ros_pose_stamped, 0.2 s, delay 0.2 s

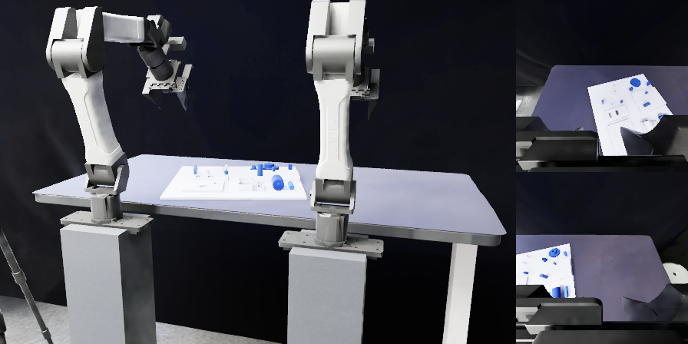R 340 -258 220, 74 -2 -67, -1 -100 1, 74. L 338 241 230, 76 -3 -65, -2 -100 2, 73. Camera -881 -338 343, 94 25 -22, 26 -97 0
right_pose: {position: {x: 0.3402, y: -0.2580, z: 0.2203}, orientation: {x: 0.913, y: -0.004, z: 0.408, w: 0.009}}
right_gripper: {position: 0.0740}
left_pose: {position: {x: 0.3380, y: 0.2414, z: 0.2297}, orientation: {x: 0.909, y: -0.002, z: 0.417, w: 0.014}}
left_gripper: {position: 0.0735}

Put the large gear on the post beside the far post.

right_pose: {position: {x: 0.3577, y: -0.2367, z: 0.2094}, orientation: {x: 0.911, y: 0.011, z: 0.411, w: 0.000}}
right_gripper: {position: 0.0538}
